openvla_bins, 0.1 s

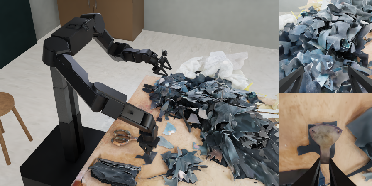R 46 302 1694, 2 82 57, 91 22 -35, 16. L 179 -135 2086, 80 60 6, -35 53 -77, 81. Camera 1257, 0 -83 -56

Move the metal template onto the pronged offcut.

128 131 131 128 128 128 30 128 128 128 128 128 128 208
